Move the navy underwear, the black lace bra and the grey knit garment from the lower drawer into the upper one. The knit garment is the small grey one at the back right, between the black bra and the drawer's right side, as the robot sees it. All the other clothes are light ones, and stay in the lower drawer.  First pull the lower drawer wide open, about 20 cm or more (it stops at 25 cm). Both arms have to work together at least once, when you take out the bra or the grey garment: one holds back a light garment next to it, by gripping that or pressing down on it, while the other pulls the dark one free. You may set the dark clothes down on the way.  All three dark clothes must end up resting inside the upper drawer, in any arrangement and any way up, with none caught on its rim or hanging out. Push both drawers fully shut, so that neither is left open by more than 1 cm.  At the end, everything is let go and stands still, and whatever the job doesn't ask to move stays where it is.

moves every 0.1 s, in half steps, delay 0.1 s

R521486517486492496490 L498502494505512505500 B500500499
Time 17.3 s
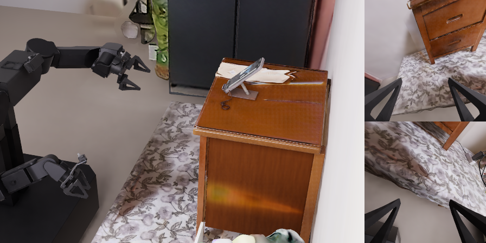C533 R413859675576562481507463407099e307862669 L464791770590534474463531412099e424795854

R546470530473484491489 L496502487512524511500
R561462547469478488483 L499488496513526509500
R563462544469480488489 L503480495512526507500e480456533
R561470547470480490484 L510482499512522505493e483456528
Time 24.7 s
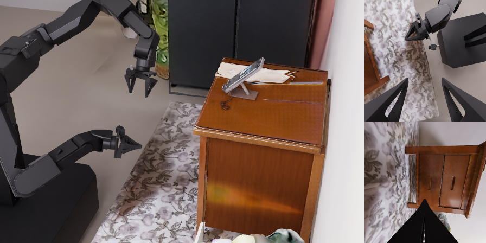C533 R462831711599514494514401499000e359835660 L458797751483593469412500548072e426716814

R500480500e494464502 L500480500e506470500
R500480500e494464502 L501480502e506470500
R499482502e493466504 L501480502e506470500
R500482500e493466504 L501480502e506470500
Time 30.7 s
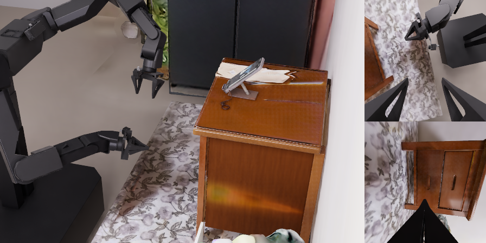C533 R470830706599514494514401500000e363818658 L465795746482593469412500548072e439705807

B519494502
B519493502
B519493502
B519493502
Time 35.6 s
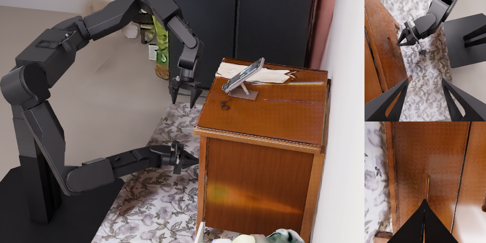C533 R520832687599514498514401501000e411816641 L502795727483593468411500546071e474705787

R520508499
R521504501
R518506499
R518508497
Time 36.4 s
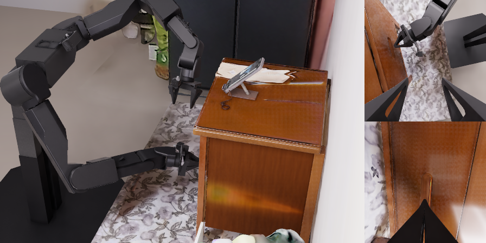C533 R524833687599514498514401501000e414815643 L502795727483593468411500546071e474705787

R504502501
hold
hold
hold
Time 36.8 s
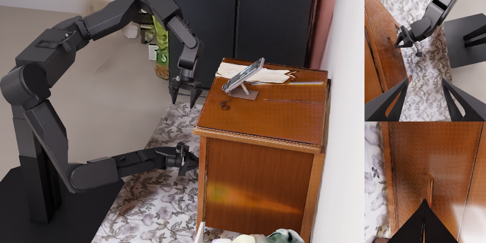C533 R524834687599515498515401500000e414815643 L502795727483593468411500546071e474705787

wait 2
R510496498
R517494496
R515494496
R514494497
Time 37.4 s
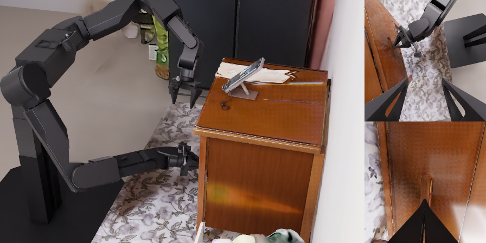C533 R526833686599514497514401500000e415815644 L502795727483593468411500546071e474705787

R512500497
R514498497
R510496498
R508498498502500500514
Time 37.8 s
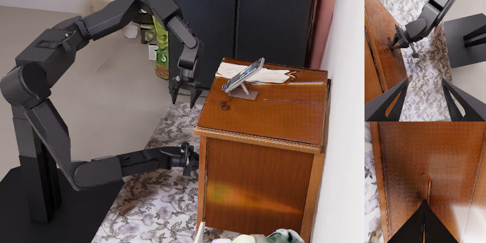C533 R529833686599514497514401501000e417814644 L502795727483593468411500546071e474705787

R508502498502500500507
R509506496500500502507
R512498497
R510498498
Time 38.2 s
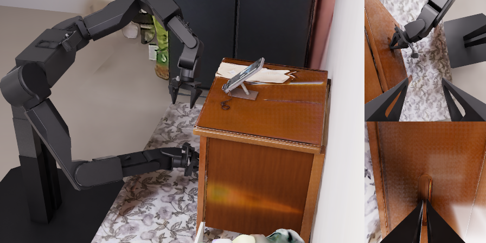C533 R530834685599514498514401500007e418814645 L501795726483593468411500546071e474705787

R509498496
R509496494
R508496492
R508496490
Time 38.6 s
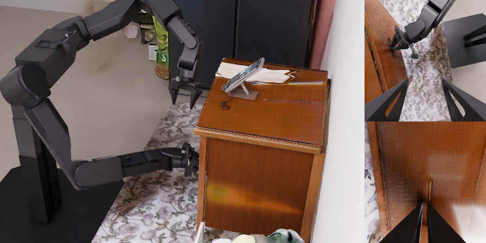C533 R530834685599513498513401500007e417814645 L501795726483593468411500546071e474705787

R508496490
R508496490
R508496490
R508496490
R508496490
R508496490
R508496490
R507496488
R504498491498502501505
R498500494498502501505
R498500494498502501508 Le505512517
R501498498500500500506 Le505512517
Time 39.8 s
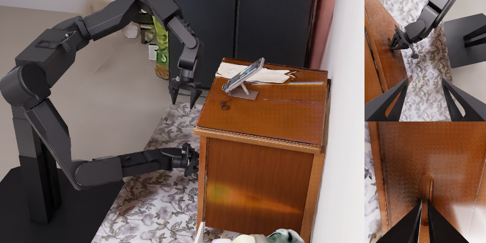C533 R530834685599514497514401500012e417814645 L502795726484594469411500546071e474705787

R501496498 L497500497495498503500
R501498498 L497510505
R501498498 L497508505
R501498498498500501509 L499502504
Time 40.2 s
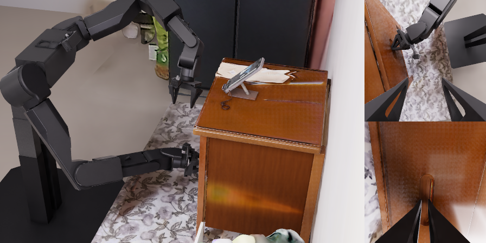C533 R530834685599514497514401500013e418814645 L502794725484593468411501546071e474706789

R501498498498500501509
R501498498500500500509
R501496498500500500509 L499496496
R501498498498500501509 L499498498
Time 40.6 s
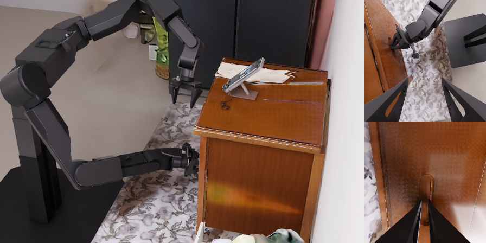C533 R530834685599514497514401500013e418814645 L502795726484593468411500545071e474707789

R492496500498500501512 L498498499
R482496503500500500512
R455496512500500500512
R429492520499498498512 Le507528527
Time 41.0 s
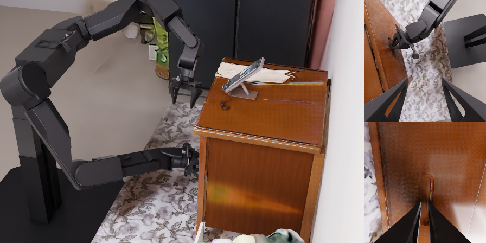C533 R529834686599515496515401500013e417814645 L502795726484593468411500545071e474708790

R427492523501496498512 Le509536535
R426492527501494498512 L499498494495500503500
R422492528500494498512 L502498501
R428492526500494498512 L506492500e505526521
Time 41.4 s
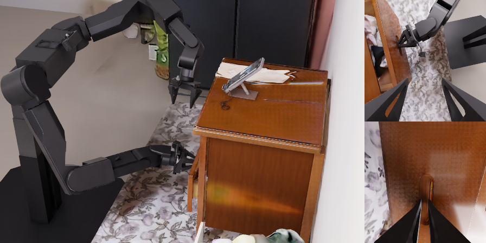C533 R519834688599515495515401499014e411817643 L501795727483593467411499545071e475712794

R425492531500494498512 L504492499e507534529
R421492530500496498512 L498496492493498504500
R425492531500494498512 L503506512
R423492532501494498512 L502510501504504499500
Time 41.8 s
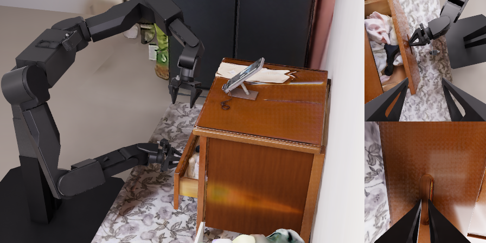C533 R506834692599515495515401499014e402821640 L502795726484593467411500545071e476715796

R419492531500494498512 L499518488503510497500e514540499
R423494530500494500512 L500520482501510498500e516544496
R423490531502494500512 L493520473500512500500
R419490530502494500511 L500518473503514497500
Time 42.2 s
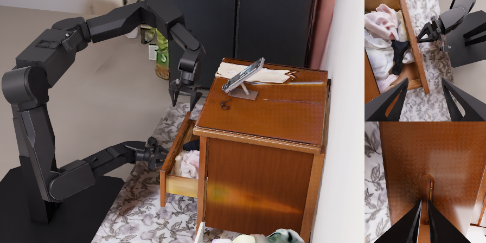C533 R494833695599515495515401499014e394823639 L502799726483594470413500549071e477720796

R423492531501492498511 L497514470500512498500
R421492532501492498512 L498518474501512498500
R425492529500494500512 L497518478502510500500
R425494529500494502511 L498516476501510498500
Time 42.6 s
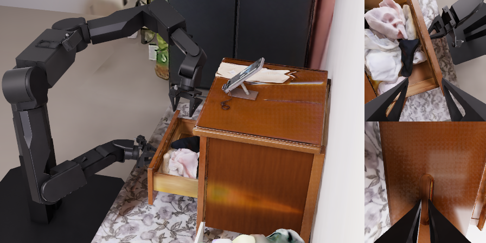C533 R484833697599514496514401500014e388824638 L501802724482594473417500556071e479723793

R446492524502494500511 L498510482500508498500
R456492521502494500511 L497512480500508500500
R457494519500496500511 L499516480501510498500
R454492522500496500511 L495518472501510498500
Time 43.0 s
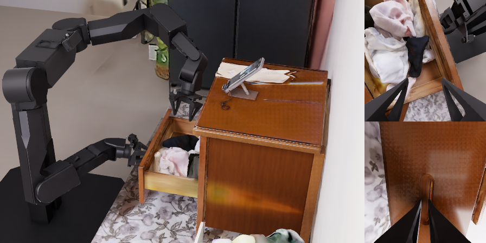C533 R475833699599514495514401500014e383825638 L502806721481595475421500561071e480726789

R464492519502494500511 L495510479500508500500
R469492518502494500511 L499502488
R469494516502494500511 L502498493
R465494517502494500511 L500498494
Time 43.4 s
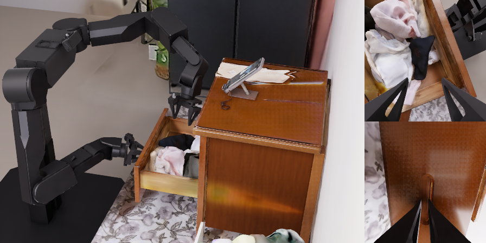C533 R472833700599514495514401500014e380826638 L501808718480595476423499564071e481728786

R467494516500496500511 L499498494
R469494516 L499498494
R471492516 L499500496
R475492515502494500496
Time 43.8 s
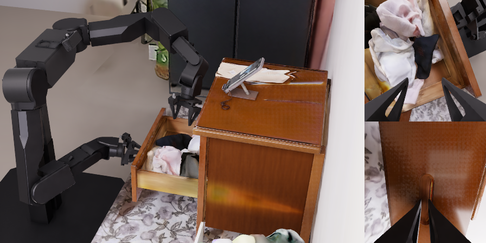C533 R469833701599514495514401500014e379826638 L501808718480595476423500564071e481729786

R477492514502494500500
R479494514
R483498506
R485498506
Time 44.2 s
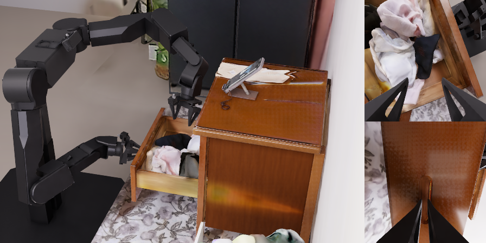C533 R468832702599514496514401499011e378826638 L501808718480595476423500564071e481729786

R485498506
R488498503
R494496501
hold
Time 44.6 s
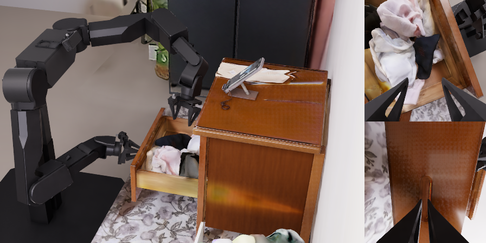C533 R466832703599514497514401500011e377826637 L501808718480595476423500564071e482730786

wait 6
R479486491 L493522498
R458474482 L486546495500496500500
R458452471 L476556496
R475436467 L473550499
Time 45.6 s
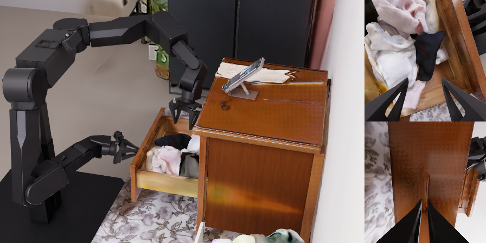C533 R461830701599514498514401501011e374825634 L501814717482595476421501562071e482733786

R491436473 L479532499
R499434469 L483524496
R501430465 L486522495
R504418460 L484526496
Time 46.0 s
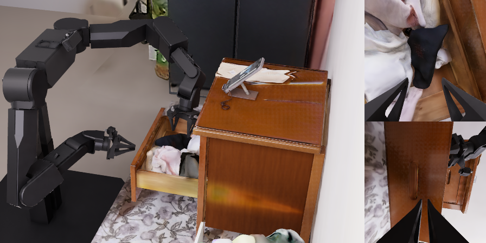C533 R457821696599516499516401501011e372821628 L500821718481595476422500562071e483738786

R506414459503502495500 L486524495
R502418460 L491520496
R504416460502502493500 L495516495
R506418459502500493495 L497512497
